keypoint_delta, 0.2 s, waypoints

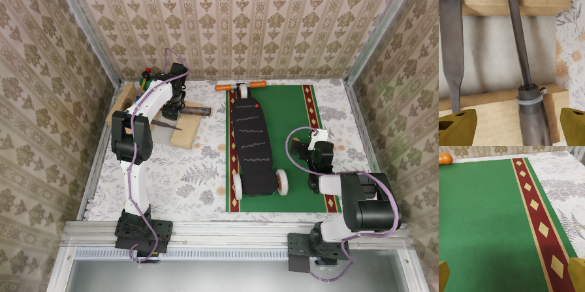R 329 856 495, 11 43 90, 99 1 -12, 93. L -214 825 651, -19 92 33, 26 -28 92, 65. Camera 938, -3 87 49, 100 3 0

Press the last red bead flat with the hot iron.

R500500500 L544497509528494511548510502
